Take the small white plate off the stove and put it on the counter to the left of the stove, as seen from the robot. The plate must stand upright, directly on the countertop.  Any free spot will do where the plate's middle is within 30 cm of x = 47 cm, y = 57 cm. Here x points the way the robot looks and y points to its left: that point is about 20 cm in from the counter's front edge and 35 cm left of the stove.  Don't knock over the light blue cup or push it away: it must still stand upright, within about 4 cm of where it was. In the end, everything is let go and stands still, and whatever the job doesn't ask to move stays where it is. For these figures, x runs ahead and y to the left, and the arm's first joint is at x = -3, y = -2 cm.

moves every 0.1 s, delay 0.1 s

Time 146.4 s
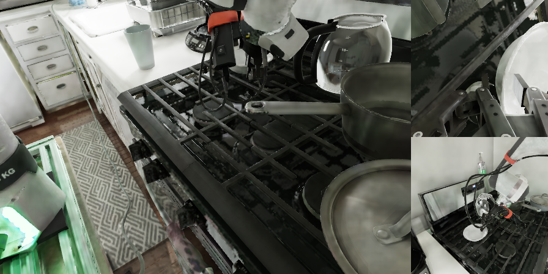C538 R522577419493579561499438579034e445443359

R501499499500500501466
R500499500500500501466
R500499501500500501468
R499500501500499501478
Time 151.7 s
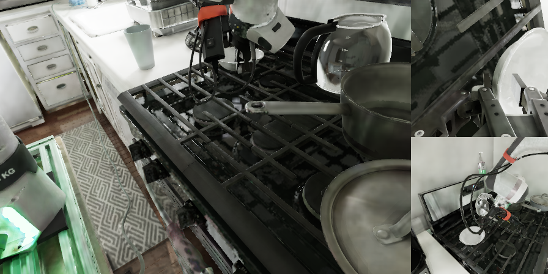C538 R516575424490579560498439579030e443441358

R504503500500503498500
R504503500500502498500
R502503500
hold
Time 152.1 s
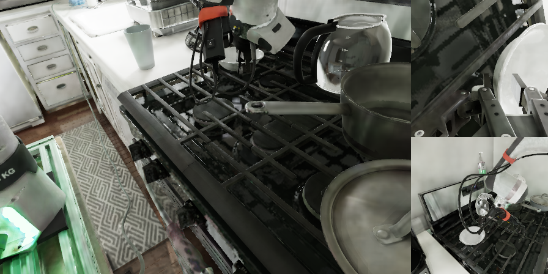C538 R517576424492579560499439579030e443441359

hold
hold
hold
hold
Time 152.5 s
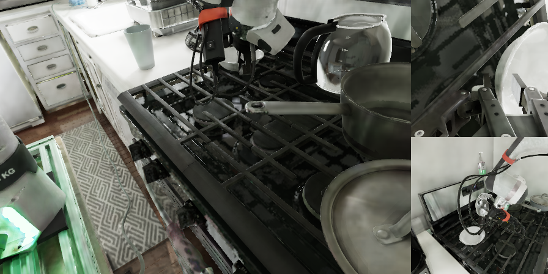C538 R517576424492579560499439580030e443442359

R499499500500500500470
R499499500500500500470
R499499500500500500472
R499499500500500500482
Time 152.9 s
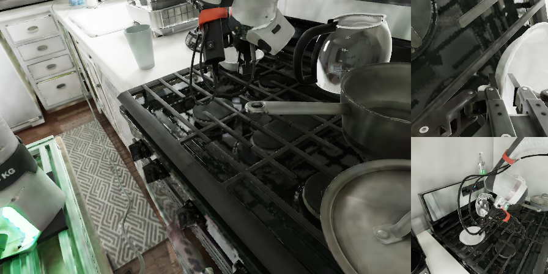C538 R517576424492579560499439580009e443442359

R499499500500500500491
R499499500500500500494
R499499500500500500494
R499499500500500500494
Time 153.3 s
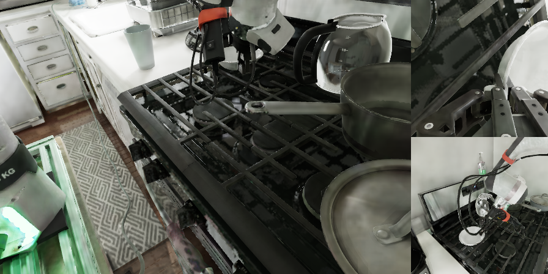C538 R517576425493579560498440580006e443441359

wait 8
R500492499
R500485499
R496471500501500499494
R492460500502500498494
R483453499503500497494
R475451498503500496494
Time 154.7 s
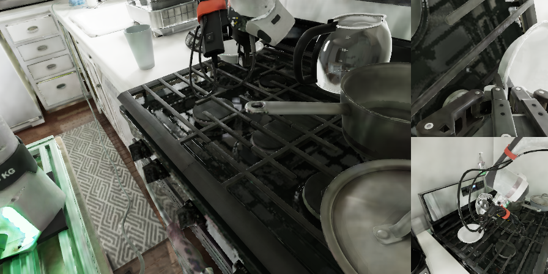C538 R517568426495578562497438578006e439438355

R473459497503500497494
R473468496502500498494
R480480495
R487489495
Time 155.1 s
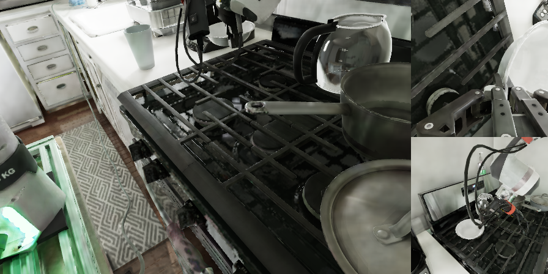C538 R510558426498576565494435576006e432433348

R493495496
R496498497
R498499497
R498499498
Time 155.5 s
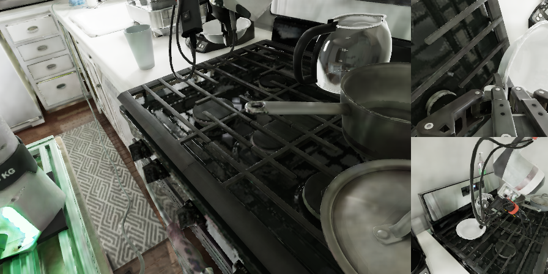C538 R509557426498576565494435576006e430432346

R499498499
R499498499
R499498499
hold
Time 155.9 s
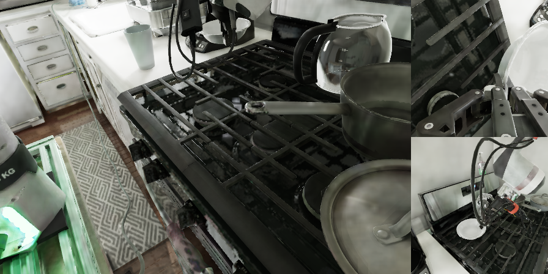C538 R509557425498577564495436576006e430432346

hold
hold
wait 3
R496498508500497500494
R491495515500494500494
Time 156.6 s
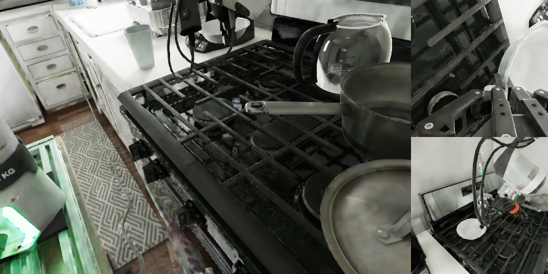C538 R509557425497577564494436576006e430432345

R483491527500490500494
R478487537501487501494
R476485541501486501494
R476485543501486502494
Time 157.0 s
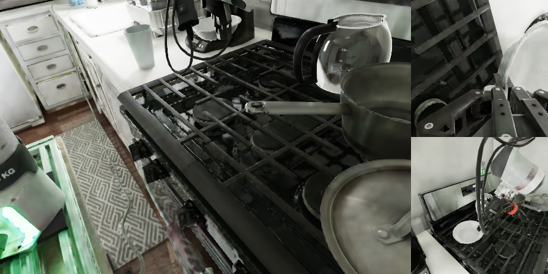C538 R503554433491578563485437576006e429432346

R476486543501485502494
R476488544501485502494
R484493533501488502494
R484496534501488503494
